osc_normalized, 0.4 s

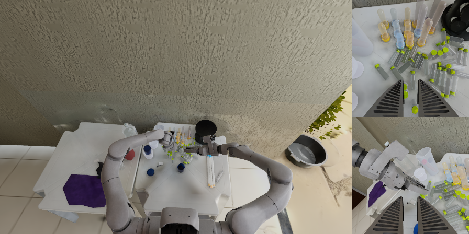R 537 -39 226, 21 87 -45, 68 -46 -56, 31. L 601 69 111, 29 -10 -95, -22 -97 3, 31. Camera -72 -3 1317, 64 4 -76, 4 -100 -2

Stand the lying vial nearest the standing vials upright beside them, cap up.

[0.000, 0.000, 0.000, 0.000, 0.000, 0.000, 0.45, 0.097, -0.029, -0.068, 0.071, 0.123, 0.127, 0.46]
